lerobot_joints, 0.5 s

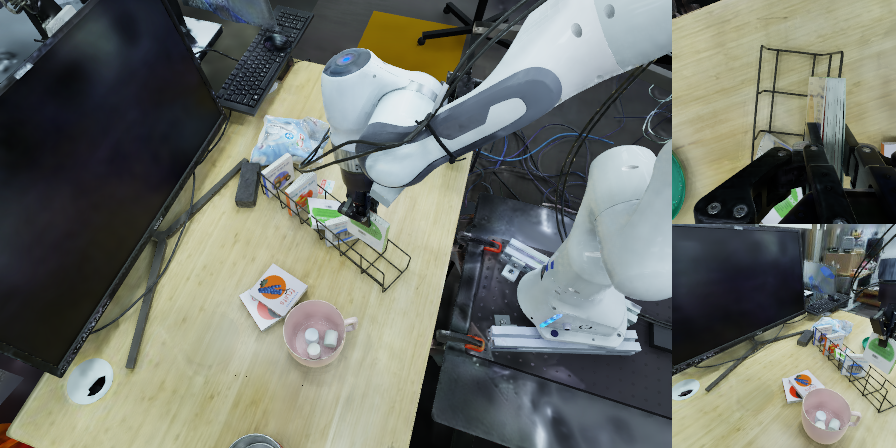R joints 12 -9 -10 -142 4 124 18, 408 25 219, -18 8 -98, 35 94 1, 18. Camera 319 494 972, 17 -49 -85, -95 -32 0
{"j1.pos": 11.7, "j2.pos": -9.4, "j3.pos": -10.5, "j4.pos": -142.5, "j5.pos": 3.6, "j6.pos": 124.0, "j7.pos": 18.3, "grip.pos": 20}

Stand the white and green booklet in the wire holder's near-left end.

{"j1.pos": 11.0, "j2.pos": -5.2, "j3.pos": -11.2, "j4.pos": -139.8, "j5.pos": 4.8, "j6.pos": 124.5, "j7.pos": 19.8, "grip.pos": 0}
